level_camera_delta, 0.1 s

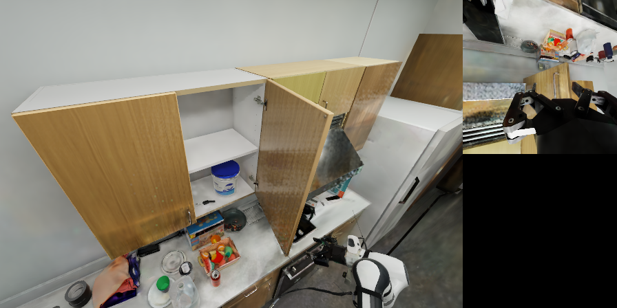R 380 871 500, -66 50 57, -65 1 -76, 88. Camera 1455, 0 56 83, 100 0 0

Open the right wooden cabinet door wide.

R499501497499499500500
